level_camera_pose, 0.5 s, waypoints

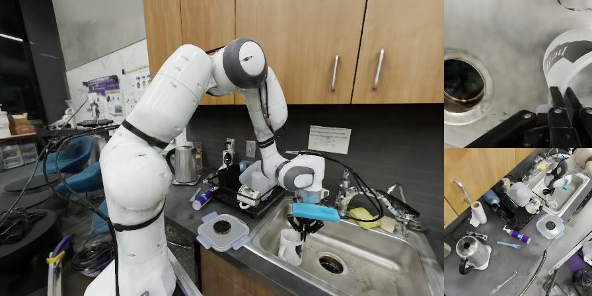R 311 510 593, -1 100 -3, -96 0 27, 7. Camera 638, 0 24 97, 100 1 0
R578627398499600497404500527007

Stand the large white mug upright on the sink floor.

R579632399502600500404501528000
